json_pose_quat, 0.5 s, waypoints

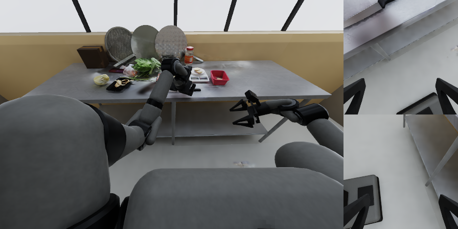R 434 -250 126, 17 80 -58, 98 -21 0, 89. L 607 -13 153, 51 -27 -82, -47 -88 0, 89. Base. Camera 64 60 523, 69 0 -72, -1 -100 0
{"right": {"position": [0.434, -0.250, 0.126], "rotation": [0.288, -0.692, -0.558, -0.355], "gripper": 0.089}, "left": {"position": [0.607, -0.013, 0.153], "rotation": [0.073, 0.926, -0.229, 0.292], "gripper": 0.089}, "base": [0.000, 0.000, 0.000]}

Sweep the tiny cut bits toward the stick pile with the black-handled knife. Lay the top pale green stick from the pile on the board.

{"right": {"rotation": [0.288, -0.693, -0.558, -0.355]}, "left": {"rotation": [0.073, 0.926, -0.228, 0.293]}, "base": [0.021, 0.014, -0.011]}
